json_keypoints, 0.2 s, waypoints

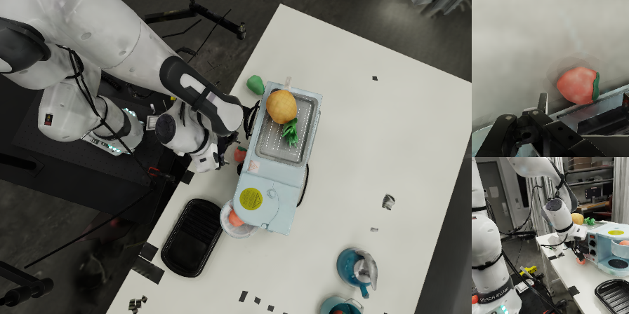R 419 32 70, 41 19 -89, 20 94 29, 78. Camera 497 -180 947, -7 22 -97, 96 29 0
{"arm": {"points": [370.1, 9.6, 177.6, 409.3, -13.6, 56.3, 429.2, 77.8, 84.6]}}

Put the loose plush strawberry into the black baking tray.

{"arm": {"points": [383.1, 18.1, 159.7, 421.3, -7.0, 38.4, 440.0, 85.6, 64.8]}}
